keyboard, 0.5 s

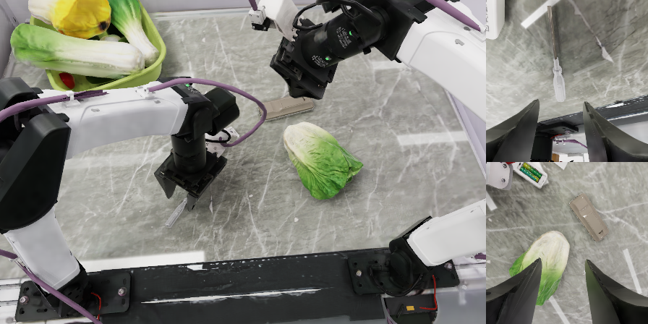R 94 480 434, -50 79 36, 35 -20 92, 50. L -118 666 293, -6 99 -8, 85 1 -53, 50. Camera 715, 0 87 49, 100 0 0

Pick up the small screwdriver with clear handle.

R> x1 L> a1 f1 x1
